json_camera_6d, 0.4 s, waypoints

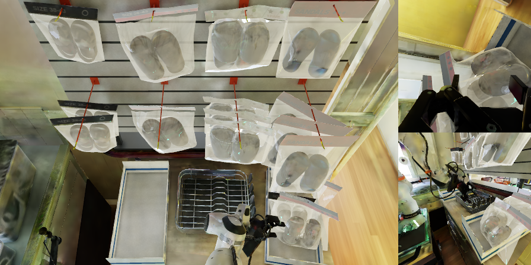R 342 417 1271, 93 20 32, -35 78 52, 68. Camera 1504, 0 -59 -80
{"arm": {"position": [0.342, 0.417, 1.271], "rotation": [0.150, 0.596, -0.789, -0.349, 0.779, 0.522], "gripper": 0.068}}

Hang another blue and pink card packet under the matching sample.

{"arm": {"position": [0.350, 0.399, 1.269], "rotation": [0.429, 0.639, -0.638, -0.267, 0.764, 0.587], "gripper": 0.068}}
